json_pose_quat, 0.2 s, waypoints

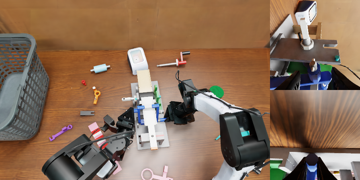R 319 -107 33, -3 48 -88, -100 -8 -1, 14. L 315 54 125, 94 -32 -13, 14 1 99, 43. Camera 20 36 866, 48 0 -88, -2 -100 -1
{"right": {"position": [0.319, -0.107, 0.033], "rotation": [0.174, -0.713, 0.656, 0.178], "gripper": 0.014}, "left": {"position": [0.315, 0.054, 0.125], "rotation": [0.547, 0.598, 0.456, 0.368], "gripper": 0.043}}

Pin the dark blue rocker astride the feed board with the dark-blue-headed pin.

{"right": {"position": [0.314, -0.082, 0.034], "rotation": [0.180, -0.715, 0.644, 0.203], "gripper": 0.000}, "left": {"rotation": [0.547, 0.598, 0.456, 0.367], "gripper": 0.044}}
